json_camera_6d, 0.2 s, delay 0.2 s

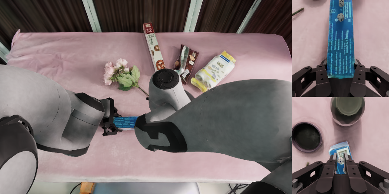R 56 87 829, 2 41 91, -28 88 -39, 13. L -113 113 879, 52 33 79, 3 91 -41, 43. Camera 872, -2 -41 -91
{"right": {"position": [0.056, 0.087, 0.829], "rotation": [0.961, 0.245, -0.128, -0.276, 0.878, -0.390], "gripper": 0.013}, "left": {"position": [-0.113, 0.113, 0.879], "rotation": [0.855, -0.239, -0.461, 0.034, 0.912, -0.409], "gripper": 0.043}}

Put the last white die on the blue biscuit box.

{"right": {"position": [0.054, 0.093, 0.838], "rotation": [0.961, 0.243, -0.132, -0.276, 0.878, -0.391], "gripper": 0.000}, "left": {"position": [-0.113, 0.113, 0.879], "rotation": [0.855, -0.238, -0.461, 0.033, 0.912, -0.408], "gripper": 0.043}}
